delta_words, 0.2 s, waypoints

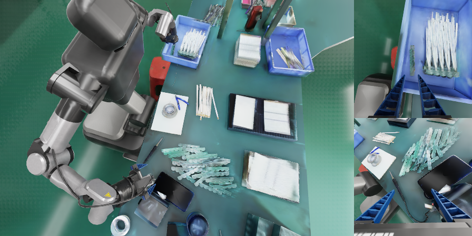R -139 881 50, 45 79 40, 42 21 -88, 101. L -45 903 948, 9 88 47, 99 -1 -17, 32. Camera 1038, 0 93 38, 100 0 0

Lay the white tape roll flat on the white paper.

R left 22 up 13 near 27 tipnear 2 cw 3 tipleft 1 open 1 L right 0 tipaway 0 open 1
